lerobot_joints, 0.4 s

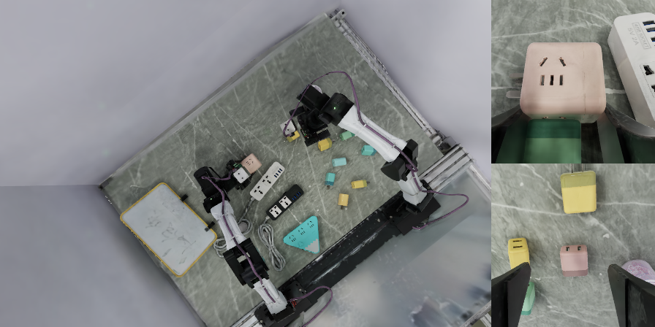R joints 14 134 129 -78 -19 -64, 450 -167 106, 5 34 -94, 98 -19 -2, 80. L joints -8 140 95 -18 71 61, 473 89 18, 3 -96 -28, -100 -3 0, 58. Camera 408 153 1347, 6 -5 -100, -61 -79 0
{"right_j1.pos": 14.4, "right_j2.pos": 134.2, "right_j3.pos": 129.3, "right_j4.pos": -77.6, "right_j5.pos": -19.1, "right_j6.pos": -63.6, "right_grip.pos": 87, "left_j1.pos": -7.8, "left_j2.pos": 139.7, "left_j3.pos": 95.2, "left_j4.pos": -17.7, "left_j5.pos": 71.2, "left_j6.pos": 60.8, "left_grip.pos": 63}

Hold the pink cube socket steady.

{"right_j1.pos": 16.6, "right_j2.pos": 136.1, "right_j3.pos": 122.3, "right_j4.pos": -51.5, "right_j5.pos": -57.8, "right_j6.pos": -58.9, "right_grip.pos": 87, "left_j1.pos": -7.4, "left_j2.pos": 141.0, "left_j3.pos": 93.9, "left_j4.pos": -20.2, "left_j5.pos": 67.9, "left_j6.pos": 61.1, "left_grip.pos": 49}
